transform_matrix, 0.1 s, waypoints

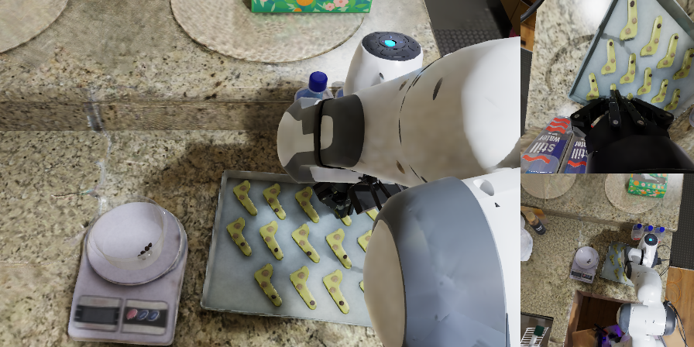R 512 -159 30, 0 0 -100, -3 100 0, 6. Camera 90 180 812, 55 -24 -80, -37 -93 2
matrix: -1.000 -0.029 0.001 0.512 -0.029 1.000 0.002 -0.159 -0.002 0.002 -1.000 0.030; gripper: 0.006

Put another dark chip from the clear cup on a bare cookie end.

matrix: -1.000 -0.024 0.002 0.515 -0.024 1.000 0.000 -0.159 -0.002 0.000 -1.000 0.031; gripper: 0.000
